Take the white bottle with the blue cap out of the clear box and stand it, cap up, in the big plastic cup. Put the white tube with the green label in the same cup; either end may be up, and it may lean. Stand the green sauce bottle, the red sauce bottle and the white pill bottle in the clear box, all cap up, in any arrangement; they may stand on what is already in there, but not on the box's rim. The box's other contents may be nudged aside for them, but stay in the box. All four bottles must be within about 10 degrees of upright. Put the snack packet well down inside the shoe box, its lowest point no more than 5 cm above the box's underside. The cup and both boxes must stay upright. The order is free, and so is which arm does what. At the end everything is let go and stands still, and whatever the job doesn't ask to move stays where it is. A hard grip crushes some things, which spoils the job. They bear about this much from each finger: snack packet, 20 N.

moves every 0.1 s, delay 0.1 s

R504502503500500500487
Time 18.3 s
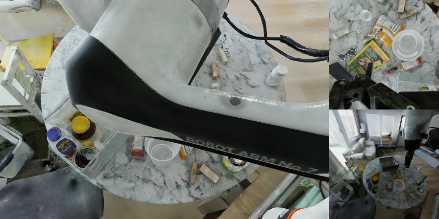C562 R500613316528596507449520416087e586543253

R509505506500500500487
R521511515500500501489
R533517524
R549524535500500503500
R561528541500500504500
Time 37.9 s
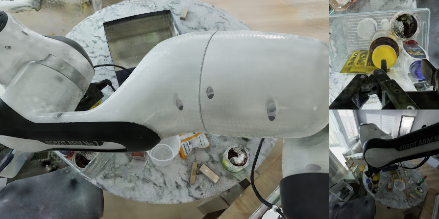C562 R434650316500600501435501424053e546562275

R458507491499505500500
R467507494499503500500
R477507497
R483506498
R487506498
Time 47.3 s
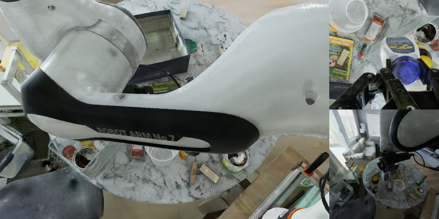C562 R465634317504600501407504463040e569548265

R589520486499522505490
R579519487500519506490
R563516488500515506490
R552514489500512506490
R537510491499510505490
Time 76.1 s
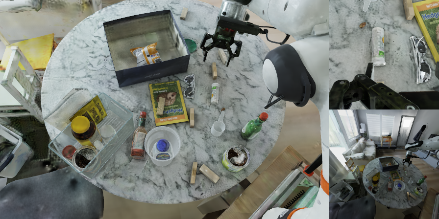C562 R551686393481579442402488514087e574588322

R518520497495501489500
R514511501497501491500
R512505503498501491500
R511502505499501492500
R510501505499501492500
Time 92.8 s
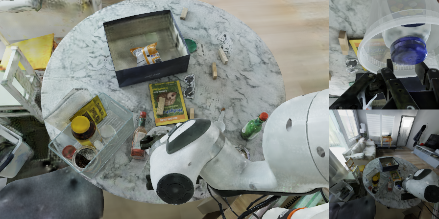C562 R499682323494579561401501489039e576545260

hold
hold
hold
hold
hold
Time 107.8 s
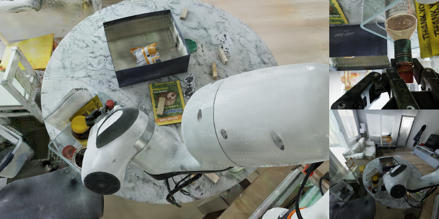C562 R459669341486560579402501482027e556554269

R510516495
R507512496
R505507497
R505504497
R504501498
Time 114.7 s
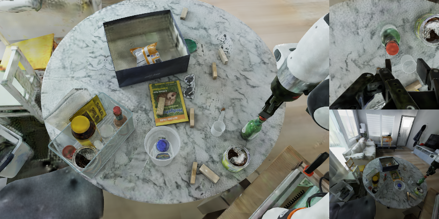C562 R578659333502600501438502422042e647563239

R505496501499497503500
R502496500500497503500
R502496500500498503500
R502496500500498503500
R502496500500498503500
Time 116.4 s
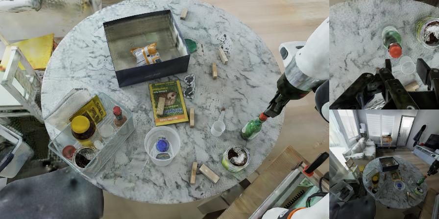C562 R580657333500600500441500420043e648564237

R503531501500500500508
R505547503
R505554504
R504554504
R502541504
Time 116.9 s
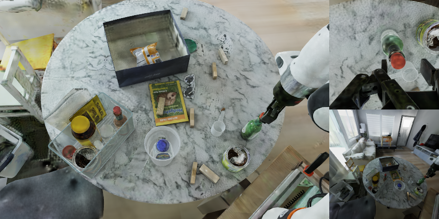C562 R581668333498600498440498420052e646562240

R500531505
R498519506502499498500
R497512506502499499500
R497507505503499499500
R497505506503499500500
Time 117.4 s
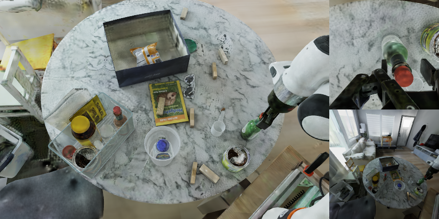C562 R582677332500600497440498420052e642558244

R497504506503499500500
R497503506503499500500
R497503504
R498503502
R498502501
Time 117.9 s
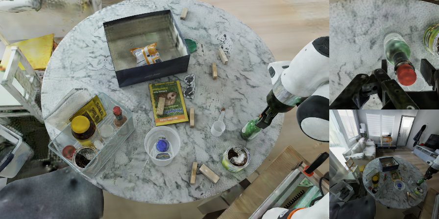C562 R582677334500600499441499419052e642558245

hold
hold
hold
hold
hold
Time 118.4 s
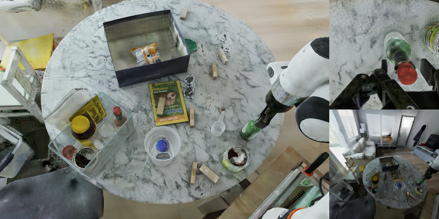C562 R581678334500600500441500419052e642558246

R500500499500500500460
R501500499500500500460
R501500499500500500460
R501499500500500500460
R501499500500500500470
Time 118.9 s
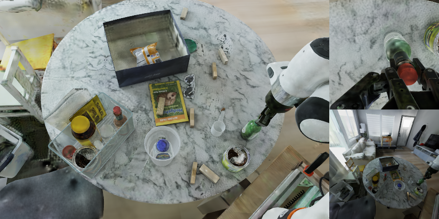C562 R581678334500600500441500419029e642558246

R501499500500500500472
R501499500500500500472
R501499500500500500472
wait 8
R500494500
R500488500
R493473501
R486460502
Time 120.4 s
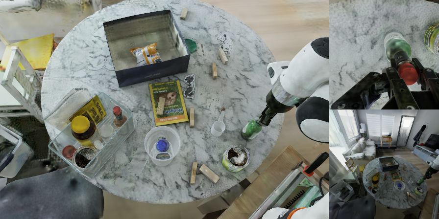C562 R582677334501600500441501419027e642558246

R467447506
R451441509
R435442512
R424445513
R418451513
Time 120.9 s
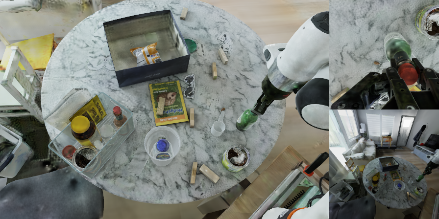C562 R570660337499600502441502419027e642558246

R417456514497501499490
R416460516497501498490
R415463516497501497490
R413465516498501496490
R411466516498501496490
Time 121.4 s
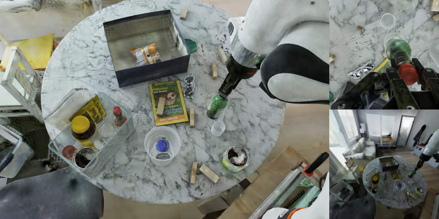C562 R542645341496600502441499419027e630552260

R409468515498500496490
R408469514499500496490
R406471514499500496490
R406472513499500497490
R404474512499499497490
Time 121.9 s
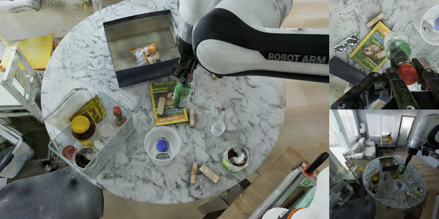C562 R512635345497600500440499420027e604545268

R403475511500498497490
R402478509501498496490
R400481506501497496490
R401486501501497497490
R403491497501496497490e407542503
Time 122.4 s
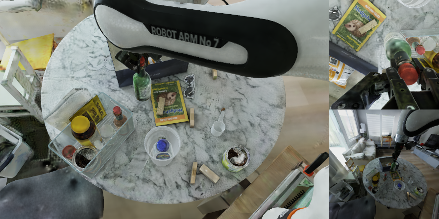C562 R481627348498600499438498422027e571548267

R413498492501496497490e423542506
R423503488500496498490
R438506484
R449506481
R461504482
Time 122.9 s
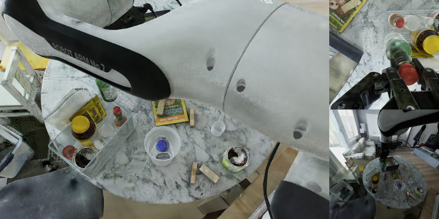C562 R456629346500600501440501420027e549558267

R470501483
R478498486
R483496488
R485495488
R486496488
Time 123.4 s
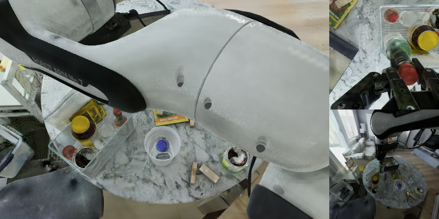C562 R451630344501600502440502420027e544562268

R487497490
R491499493
R495501497
hold
hold
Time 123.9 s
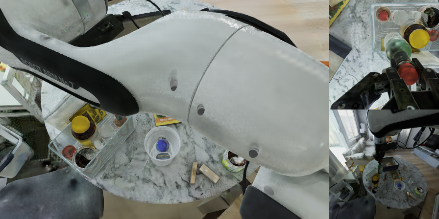C562 R447629341500600500441500419027e542563268

R502499501
R502499501
R501498500
hold
R501499498
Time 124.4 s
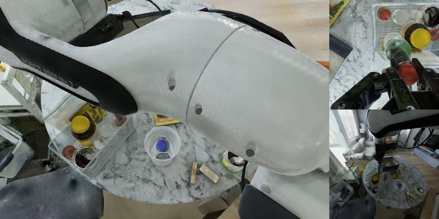C562 R447629342500600500441500420027e542564268

hold
hold
hold
hold
hold
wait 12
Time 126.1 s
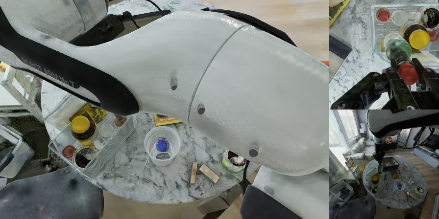C562 R447629341500600499441500420027e542563268

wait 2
R500502503
R501505504
R502513505
R502519507
R501530506
R500538505
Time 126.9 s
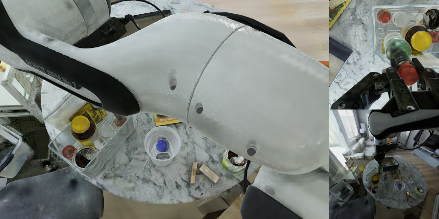C562 R448633342501600499440500420027e542563268

R498546503
R497552502
R495555502
R495556503
R495556504
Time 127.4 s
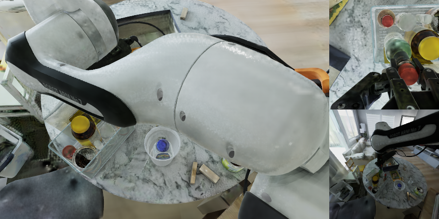C562 R449649342501600499440500420027e541564267

R495555504
R494553504
R494552505
R494544506e488515509
R494536507e490514510
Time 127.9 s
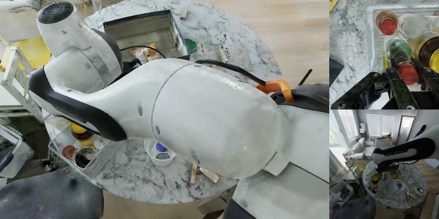C562 R450668341501600500440500420027e537568266

R495526507
R496518509
R496511508
R496507508
R495506507
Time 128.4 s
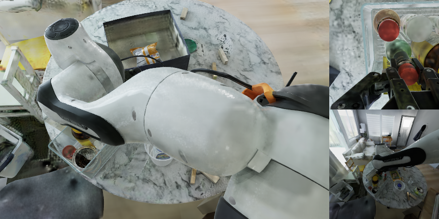C562 R449675341501600500440501420027e535570267

R495505507
R495505507
R496505507
R497504506
R496502504
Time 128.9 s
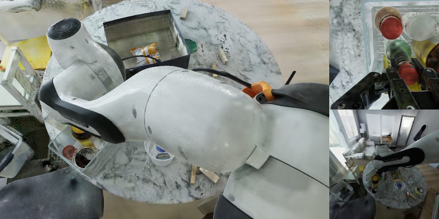C562 R449676342500600500440500420027e535570268

R496500502
R496499500
R498499499
hold
hold
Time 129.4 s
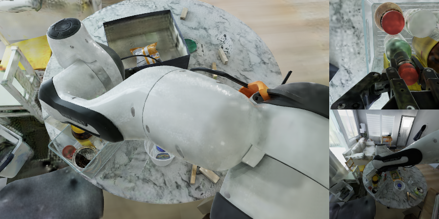C562 R448677343500600500441500419027e535571269

hold
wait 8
R501499500500500499518
R501499500500500499518
R500499500500500499518
R500500500500500499512
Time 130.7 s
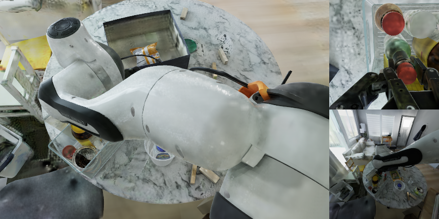C562 R448676343500600500441500419038e535571269

R501503499
R501504499
R501504500
R501504500
R500504500
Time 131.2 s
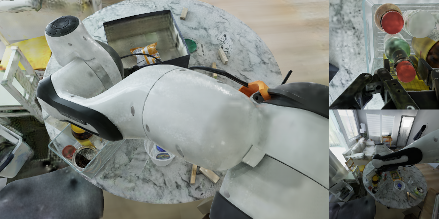C562 R448676343501600499441500419045e534571269

R500503500
hold
hold
hold
hold
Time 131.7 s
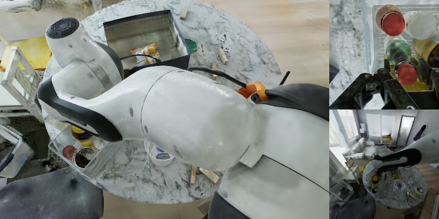C562 R448677343501600499441500419045e534572269

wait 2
R499492500
R500486500
R501466500
R503448499
R509434494
R514427489
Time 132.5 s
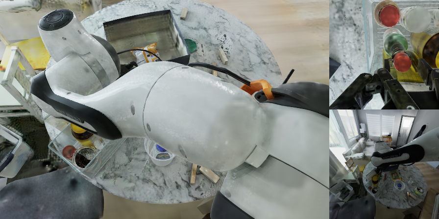C562 R447669343500600500441500419045e536570269

R519436484
R522448481
R521466483
R520481485
R517493489
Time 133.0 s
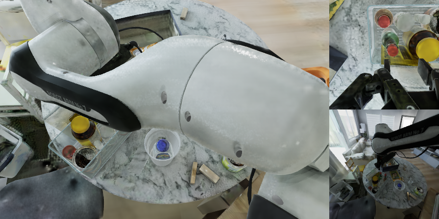C562 R449648340500600500441500419045e543562266

R515499492
R513501494
R512500495
R511499496
R511499496
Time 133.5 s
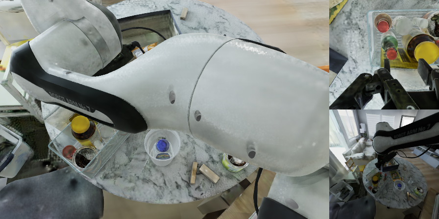C562 R451647338500600500441500419045e545561266

R509498496
R507498496
R504499498
R501500499
hold
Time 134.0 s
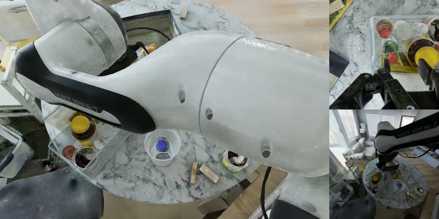C562 R453647337501600499441500419045e547559265

R498501501
R497501502
R497501502
R497501502
R497501502
R497501502
R497501502
R498501502
R498501502
R498501502
R498501502
R499500501
hold
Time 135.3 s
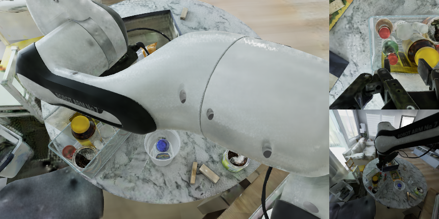C562 R453647337501600499441500419045e547559265

hold
hold
hold
hold
hold
hold
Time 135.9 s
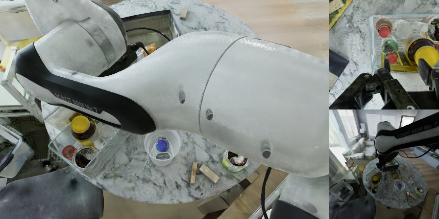C562 R453647337501600500441500419045e547559265

hold
hold
hold
hold
hold
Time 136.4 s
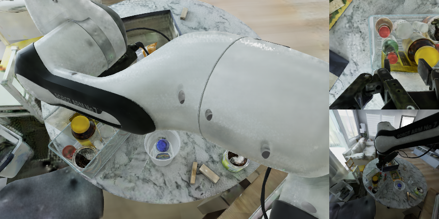C562 R453647337501600500441500419045e547559265

hold
hold
hold
hold
hold
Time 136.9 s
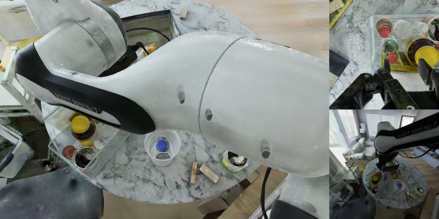C562 R453647337501600500441500419045e547559265

done
